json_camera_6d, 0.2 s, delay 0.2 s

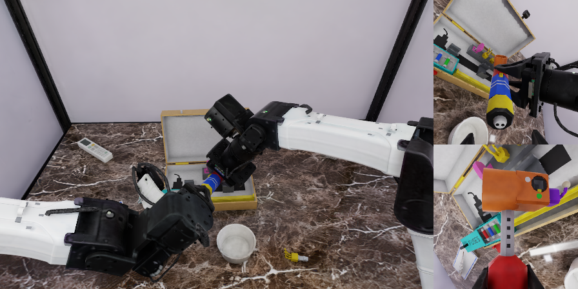R 4 76 714, -35 46 82, 73 68 -7, 31. L -39 108 572, 30 -24 92, 61 -69 -38, 53. Camera 663, -1 -76 -65
{"right": {"position": [0.004, 0.076, 0.714], "rotation": [0.586, -0.575, 0.570, 0.731, 0.679, -0.067], "gripper": 0.031}, "left": {"position": [-0.039, 0.108, 0.572], "rotation": [-0.732, -0.678, 0.066, 0.610, -0.695, -0.382], "gripper": 0.053}}

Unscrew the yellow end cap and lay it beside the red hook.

{"right": {"position": [0.006, 0.071, 0.710], "rotation": [0.595, -0.581, 0.556, 0.727, 0.683, -0.065], "gripper": 0.017}, "left": {"position": [-0.039, 0.108, 0.572], "rotation": [-0.731, -0.680, 0.065, 0.611, -0.694, -0.382], "gripper": 0.053}}
